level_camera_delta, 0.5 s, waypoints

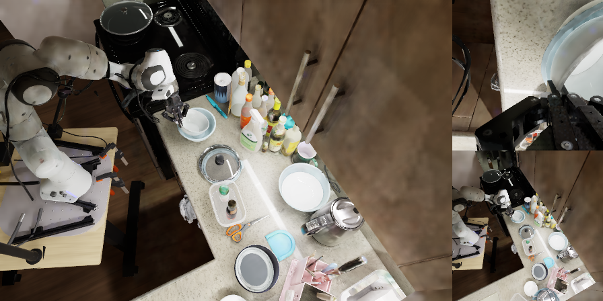R -191 1116 722, 20 89 -41, 86 4 50, 5. Camera 1185, 1 88 47, 100 -2 0

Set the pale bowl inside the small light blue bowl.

R509526500500500498495
